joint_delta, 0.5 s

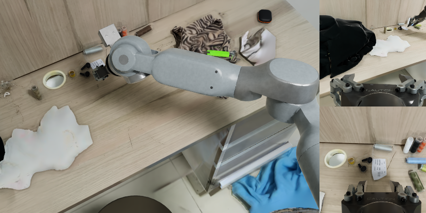R joints 16 69 -50 64 116 -37 49, 740 -71 52, 55 7 -84, 6 -100 -4, 54. L joints 138 -49 -111 -122 -58 29 47, 296 440 204, 74 -33 -59, -40 -92 2, 101. Camera 85 102 977, 44 -24 -87, -48 -88 0

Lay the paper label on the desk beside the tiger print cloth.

R522508464483519510495499
